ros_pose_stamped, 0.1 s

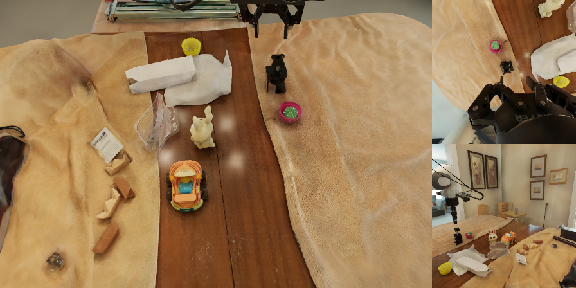R 408 277 194, 4 16 -99, -25 -96 -17, 65. Camera 950 151 685, -45 -1 -89, 0 100 -1
pose: {position: {x: 0.4081, y: 0.2766, z: 0.1940}, orientation: {x: -0.989, y: 0.125, z: -0.012, w: 0.083}}
gripper: {position: 0.0647}

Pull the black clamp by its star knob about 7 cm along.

pose: {position: {x: 0.4295, y: 0.3115, z: 0.1573}, orientation: {x: -0.995, y: 0.045, z: -0.015, w: 0.091}}
gripper: {position: 0.0641}
